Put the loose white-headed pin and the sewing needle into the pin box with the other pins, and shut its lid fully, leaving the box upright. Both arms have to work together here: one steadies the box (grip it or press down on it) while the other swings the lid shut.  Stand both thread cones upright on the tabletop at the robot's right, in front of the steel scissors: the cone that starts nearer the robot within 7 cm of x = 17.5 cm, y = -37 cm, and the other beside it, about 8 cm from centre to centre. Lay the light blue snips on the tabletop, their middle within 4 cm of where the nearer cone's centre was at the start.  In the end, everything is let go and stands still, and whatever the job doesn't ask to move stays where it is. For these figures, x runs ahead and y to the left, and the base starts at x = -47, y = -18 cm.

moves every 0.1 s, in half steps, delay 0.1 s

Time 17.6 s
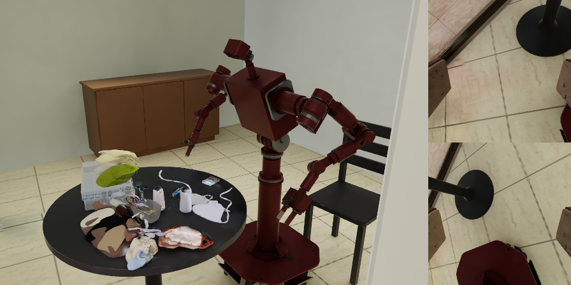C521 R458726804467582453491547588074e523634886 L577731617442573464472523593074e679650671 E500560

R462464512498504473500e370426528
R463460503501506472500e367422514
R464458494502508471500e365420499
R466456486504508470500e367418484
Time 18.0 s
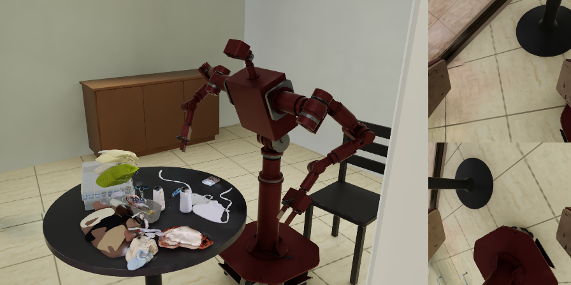C521 R451719806484588454508547588074e495617890 L577731617442573465472523593074e679650671 E500560

R470454477506508471500e370418467
R476452466508508472500e376418454
R485454460511510471500e386424441
R488456455511510474500e393424429
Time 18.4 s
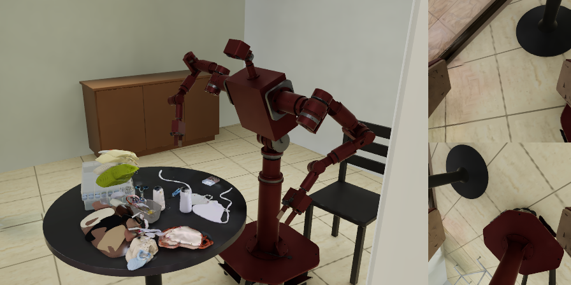C521 R446709800502592461527537589074e469600881 L576731617442573465472523593074e679650671 E500560

R495458450512508477500e405430422
R504460448514508478500e418438419
R508464449514508478500e429446416
R513468449513508482500e441452417
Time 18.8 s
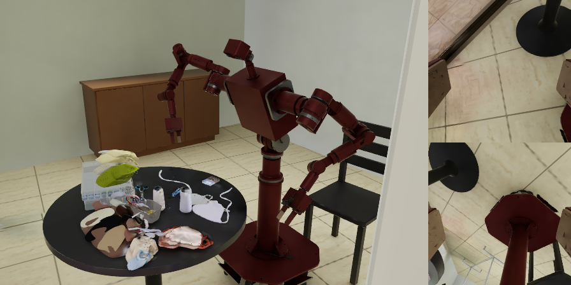C521 R446701791516594471540521589074e451587864 L576731617442573465472523593074e679650671 E500560

R516472451512508484500e452458421
R517478457511506486500e462466428
R518482464510506487500e471474437
R516484470508502491500e479480450
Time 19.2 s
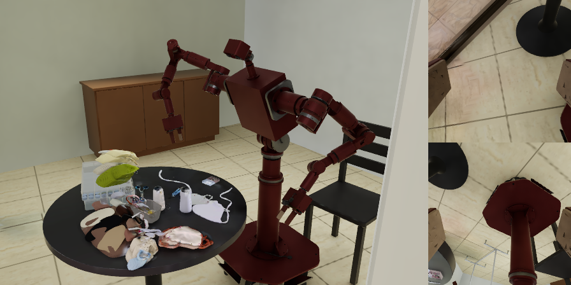C521 R449696782525594479547508588074e442579849 L577731617442573465472523593074e679650671 E500560

R515488476506502494500e487486464
R509494485e494492480
R504496490e497498493
R501496494
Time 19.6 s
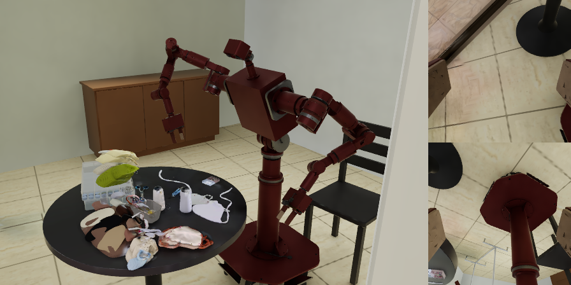C521 R450695780527595481549503587074e439576842 L577731617442573465472523593074e679650671 E500560

R502498497
R503498495
R503498495
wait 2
R490502494503498502500e494500487
R461508479509496508500e478502456
R429516452517494515500e463510416
R410524414521492522500e450524375
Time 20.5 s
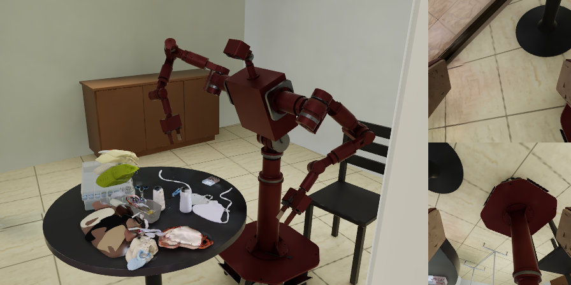C521 R442697774521597488547500588074e435579832 L576731617442573465472523593074e679650671 E500560

R410530370519494526500e449544345
R431536329515498525500e459566325
R467540300510504522500e479586314
R513544286504512516500e502602316
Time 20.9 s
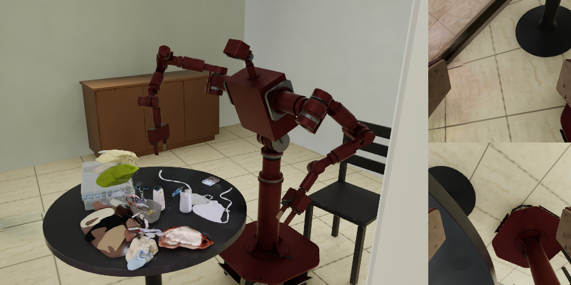C521 R426704739502600500549499587074e429591799 L576731617442573465472523593074e679650671 E500560

R555544295499518509500e526608331
R582542323499522502500e545604354
R592536361499524497500e553590382
R585528404500520496500e548566417
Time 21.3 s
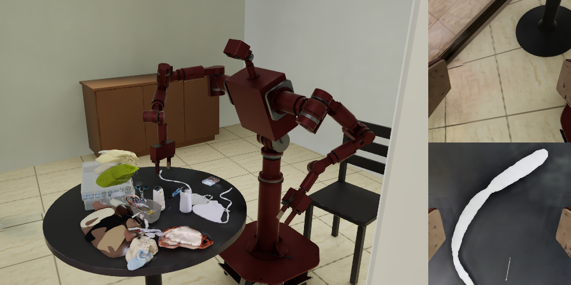C521 R441712700498600500563501577074e434610768 L576731617442573465472523593074e679650671 E500560

R553516448500512496500e532538452
R520506482e512514484
hold
hold
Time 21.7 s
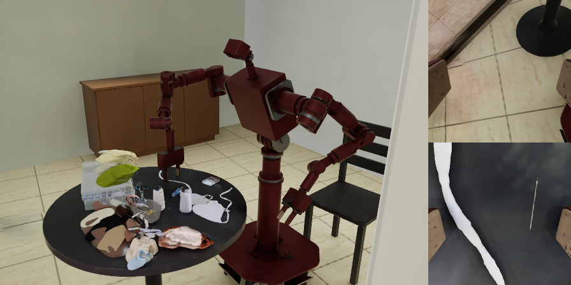C521 R448714693500600500567500574074e438617760 L577731617442573464472523593074e679650671 E500560

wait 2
R502500513e495498509
R511500535500504500500e483494527
R512500538e481494531
R503500518e492498514
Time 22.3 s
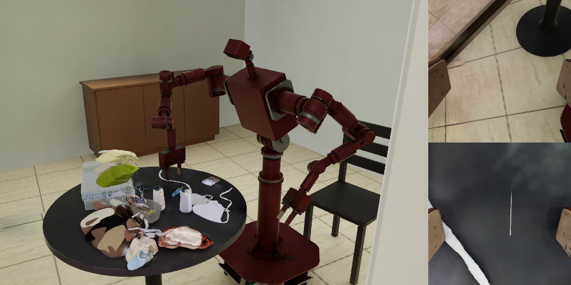C521 R450714698500600500568500573074e437617762 L577731617442573464472523593074e679650671 E500560

R500500504
hold
hold
hold
R500500500500500500460
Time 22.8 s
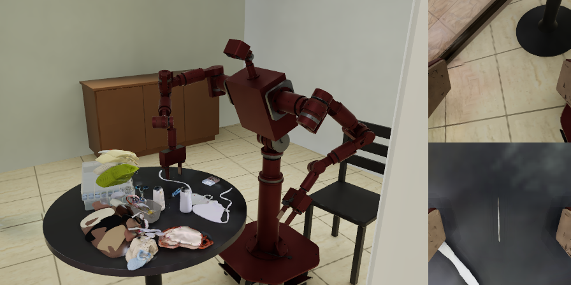C521 R450714699500600500568500573074e436616764 L577731617442573464472523593074e679650671 E500560

R501502498500500500460
R502504497502500501474
R502504497500500500484
R504502498500500500495
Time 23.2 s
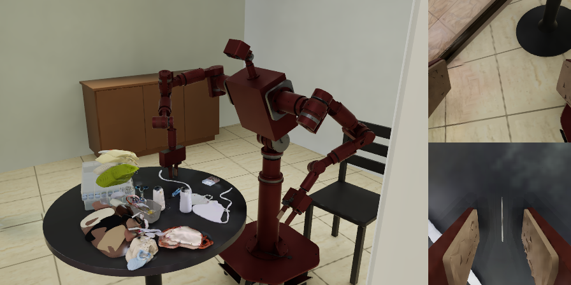C521 R450715698500600500568500573024e436617763 L577731617442573464472523593074e679650671 E500560

R502502497
R502504497
R504504498
R502504497
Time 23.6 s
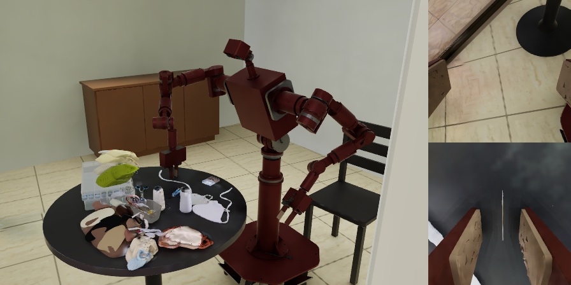C521 R450715698500600500569500573023e437617763 L577731617442573464472523593074e679650671 E500560

R501504498
R501502498
R502504497
R501502498
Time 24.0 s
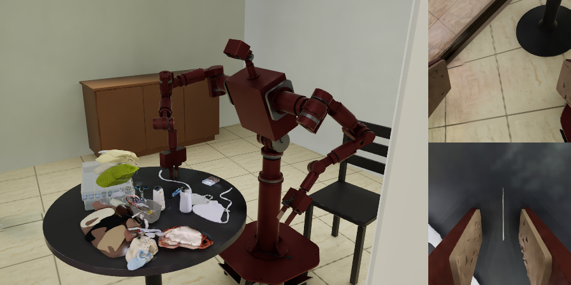C521 R450716697500600501569500573023e437617762 L577731617442573464472523593074e679650671 E500560

hold
hold
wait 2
R500500500500500500477
R500500500500500500477
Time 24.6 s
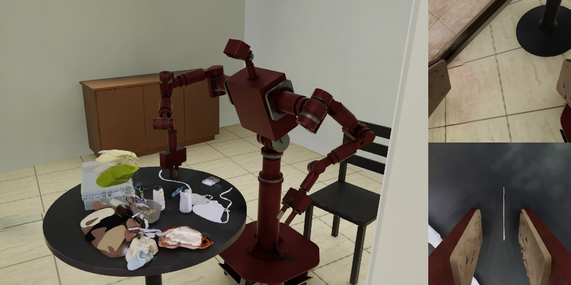C521 R450716697499600500569500573000e437618762 L577731617442573464472523593074e679650671 E500560

hold
hold
hold
R500486500
R500472500
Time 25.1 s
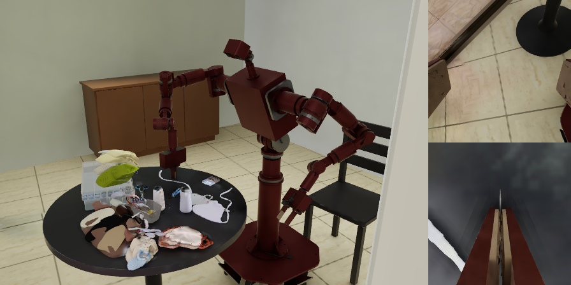C521 R450715697500600501569500573000e437616762 L577731617442573464472523593074e679650671 E500560

R517460499500484500500
R534452498500468500500
R521470496500482500500
R504492498
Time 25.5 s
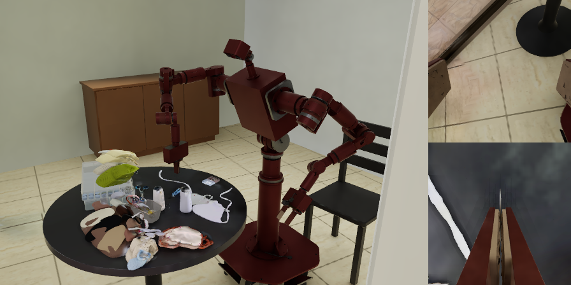C521 R455707697500600501558499582000e437613762 L577731617442573464472523593074e679650671 E500560

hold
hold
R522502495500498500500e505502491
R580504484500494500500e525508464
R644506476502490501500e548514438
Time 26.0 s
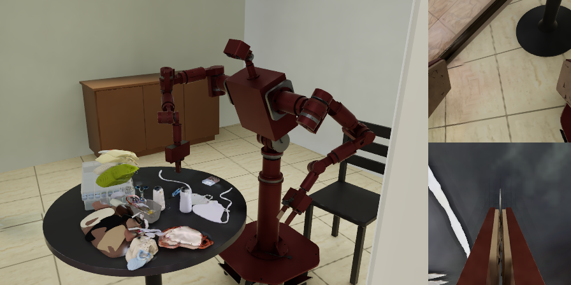C521 R462708695500600501557500582000e441613757 L576731617442573465472523593074e679650671 E500560

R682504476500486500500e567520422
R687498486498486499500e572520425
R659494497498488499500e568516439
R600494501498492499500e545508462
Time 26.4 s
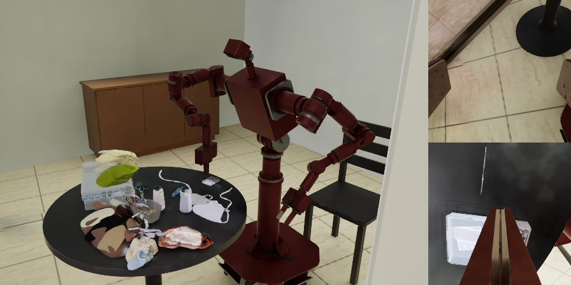C521 R500708692500600501550500587000e452616745 L576731617442573465472523593074e679650671 E500560

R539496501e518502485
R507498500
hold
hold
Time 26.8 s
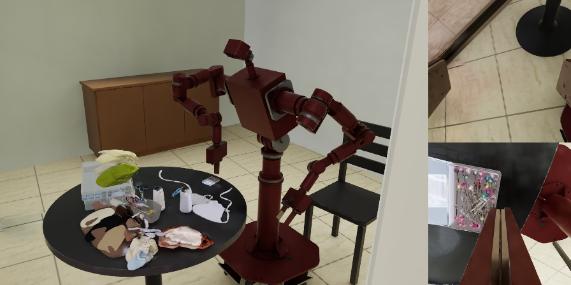C521 R505707692500600500549500587000e456617741 L576731617442573465472523593074e679650671 E500560

hold
R488504500499504502540
R476506501499506502540
R473508502500506500522
R475508503500508500500e484528518
R475506503500508500500e483534520
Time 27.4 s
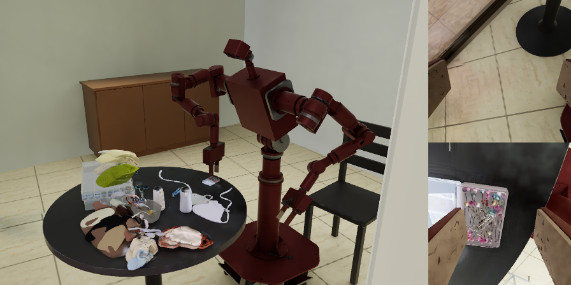C521 R500709693499600500553501585044e453618744 L576731617442573465472523593074e679650671 E500560

R475508503501508498500
R475508503500508500500
R477506502500508500500
R478506501500506500500e491522515
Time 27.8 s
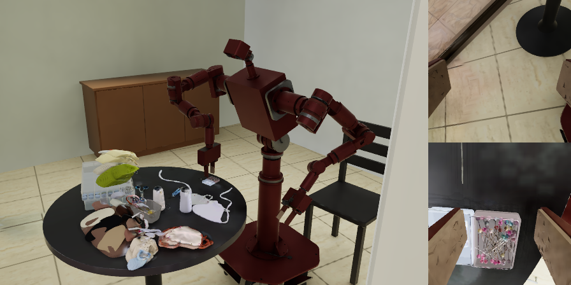C521 R495710693500600500558500582044e450623747 L576731617442573465472523593074e679650671 E500560

R480506502500506500500e491528515
R482504503
R485504502500504500500
R486504501
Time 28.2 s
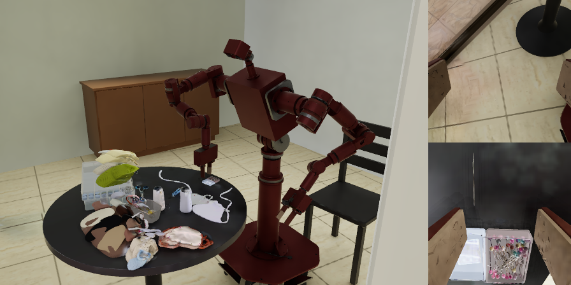C521 R491711694500600500561500579044e449626750 L576731617442573465472523593074e679650671 E500560

R487504502500504500500e496522510
R487504502e497526512
R490504501500504500500
R490502501
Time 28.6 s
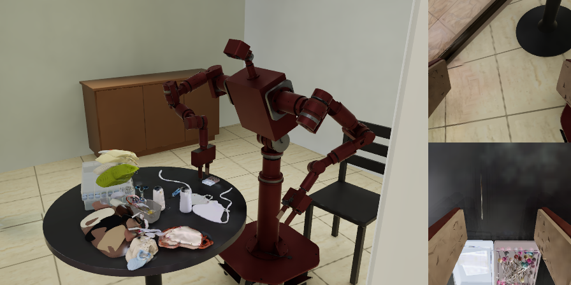C521 R488712694500600500563500578044e448629751 L576731617442573465472523593074e679650671 E500560

R492502502
R493502500500502500500
R493500500e500524507
R493500500500504500500e502528508
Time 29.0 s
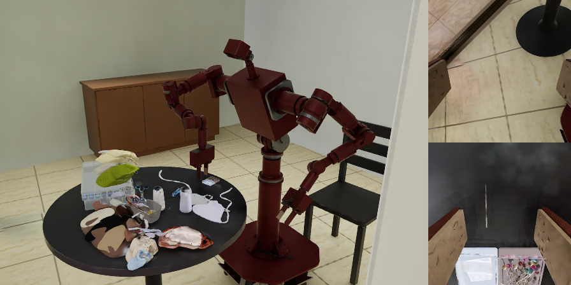C521 R486712694499600500564500577044e447630752 L576731617442573465472523593074e679650671 E500560

R494502501
R497502501
R496502500
R494502501
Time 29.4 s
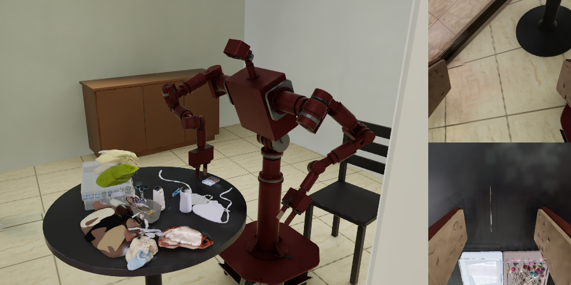C521 R485713694500600500565500576044e447633754 L576731617442573465472523593074e679650671 E500560

R494500501500502500500e503522507
R496500500e505526508
R497502501
R496502500
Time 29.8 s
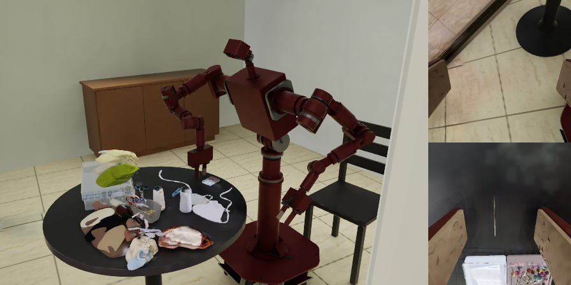C521 R484713694500600500566500575044e447636755 L576731617442573465472523593074e679650671 E500560

R496502500500502500500
R496500500
R494500501e503520507
R497500501e506524506
